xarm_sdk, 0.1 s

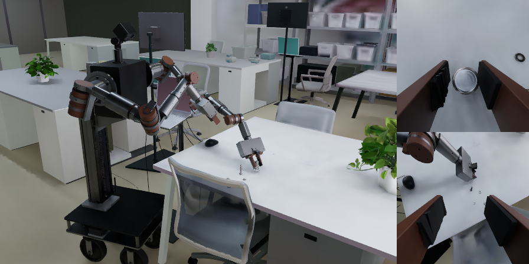R 526 -50 320, 43 44 -79, 72 -70 1, 49. L 740 72 47, 48 -43 -77, -66 -75 0, 34. Camera 1027 -1680 875, -32 88 -34, 94 34 0
right.set_servo_cartesian([525.8, -50.0, 320.4, 179.4, -37.9, 46.1])
right.set_gripper_position(576)
left.set_servo_cartesian([739.8, 72.1, 47.4, 179.9, -40.0, -41.5])
left.set_gripper_position(397)

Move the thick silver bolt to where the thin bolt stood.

right.set_servo_cartesian([525.3, -49.2, 316.8, 179.2, -37.9, 46.4])
right.set_gripper_position(563)
left.set_servo_cartesian([739.8, 72.1, 47.4, 180.0, -40.0, -41.6])
left.set_gripper_position(511)
